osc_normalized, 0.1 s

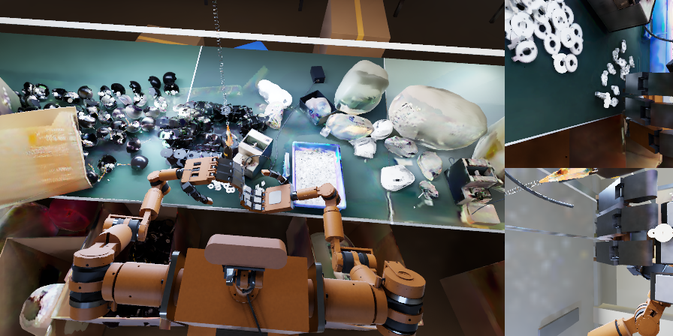R 510 -17 168, 19 44 88, 76 -63 15, 77, tips -132 -44 138, -187 -135 125, -161 -163 124, -129 -184 116. L 446 163 114, -16 -24 -96, 71 -71 6, 111, tips -133 43 140, -207 170 108, -180 198 109, -149 221 101. Camera -100 -12 1269, 52 2 -86, 8 -100 2

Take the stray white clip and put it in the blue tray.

[0.001, 0.006, -0.006, 0.000, 0.000, 0.000, -0.33, 0.000, 0.000, 0.000, 0.000, 0.000, 0.000, 0.000, 0.000, 0.000, 0.000, 0.000, 0.000, -0.003, 0.003, -0.006, 0.000, 0.000, 0.000, -0.83, 0.000, 0.000, 0.000, 0.000, 0.000, 0.000, 0.000, 0.000, 0.000, 0.000, 0.000, 0.000]
